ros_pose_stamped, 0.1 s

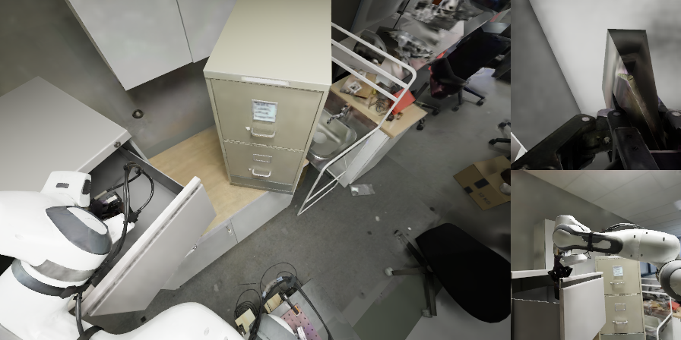R 675 211 601, 39 -10 -92, -12 98 -15, 23. Camera 284 -8 1178, 42 -28 -86, -55 -83 0
pose: {position: {x: 0.6747, y: 0.2107, z: 0.6010}, orientation: {x: -0.075, y: 0.976, z: -0.064, w: 0.195}}
gripper: {position: 0.0227}

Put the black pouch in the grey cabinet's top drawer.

pose: {position: {x: 0.6596, y: 0.2333, z: 0.5839}, orientation: {x: -0.138, y: 0.979, z: -0.036, w: 0.146}}
gripper: {position: 0.0001}
